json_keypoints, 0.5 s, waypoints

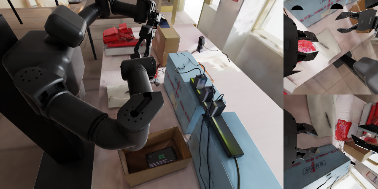R 414 34 189, 41 48 -78, 91 -21 35, 55. L 380 233 262, -32 -18 -93, -80 57 16, 43. Camera 242 -593 788, 12 68 -72, 98 -17 0
{"right": {"points": [365.2, -22.6, 282.0, 380.1, 42.2, 175.3, 448.7, 26.7, 201.9]}, "left": {"points": [418.1, 254.4, 373.8, 354.7, 251.3, 267.2, 405.5, 215.0, 256.9]}}

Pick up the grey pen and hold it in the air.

{"right": {"points": [360.7, -2.9, 283.0, 373.9, 61.4, 176.0, 441.7, 50.7, 203.4]}, "left": {"points": [417.9, 254.3, 373.8, 354.3, 251.2, 267.3, 405.3, 214.8, 256.8]}}
